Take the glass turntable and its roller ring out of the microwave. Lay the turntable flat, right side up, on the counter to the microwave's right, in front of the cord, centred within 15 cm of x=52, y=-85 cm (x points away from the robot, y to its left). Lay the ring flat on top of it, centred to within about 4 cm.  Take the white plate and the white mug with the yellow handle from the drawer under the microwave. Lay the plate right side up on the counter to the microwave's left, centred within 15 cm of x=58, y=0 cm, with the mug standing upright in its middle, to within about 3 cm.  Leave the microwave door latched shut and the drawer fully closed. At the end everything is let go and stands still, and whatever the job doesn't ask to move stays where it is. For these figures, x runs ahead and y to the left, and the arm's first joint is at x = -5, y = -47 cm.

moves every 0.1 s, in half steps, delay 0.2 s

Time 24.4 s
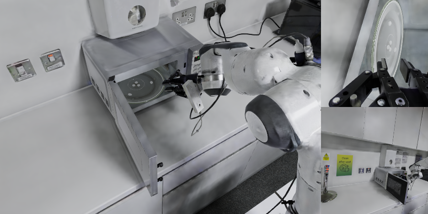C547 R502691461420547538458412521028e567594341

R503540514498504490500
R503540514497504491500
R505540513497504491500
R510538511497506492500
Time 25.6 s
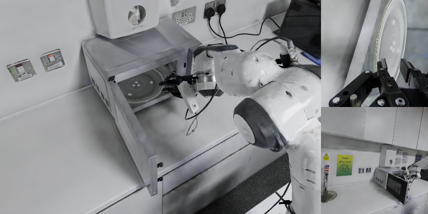C547 R500695463421548538457412521028e563597343

R504504499
hold
hold
hold
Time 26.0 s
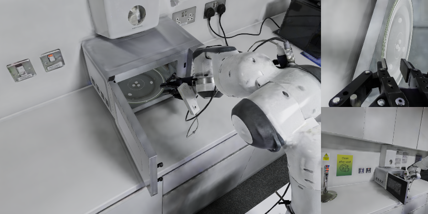C547 R501697463423550539455413522028e562598344

hold
hold
hold
hold
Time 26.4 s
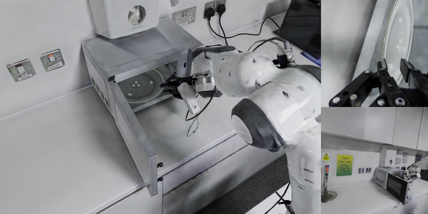C547 R501697463423551539455414522028e562598344

hold
hold
hold
hold
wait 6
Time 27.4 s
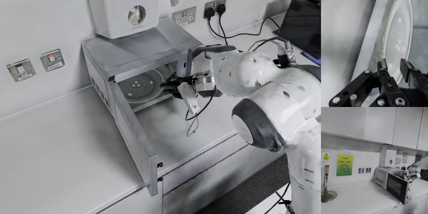C547 R501697463423550538455414522028e562598344

R500512500
R498522501
R496532501
R493542505
R483538512503502503500
R475530520504502505500
R466518525509502512500
R464508530512500517500
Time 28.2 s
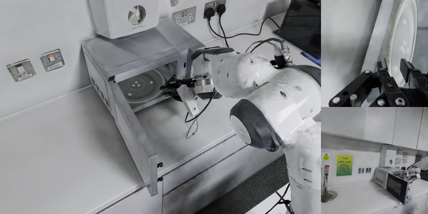C547 R500701462423551538455414524028e561599345

R472506529514500516500
R477502532516500522500
R477498532518500525500
R479498529520500525500
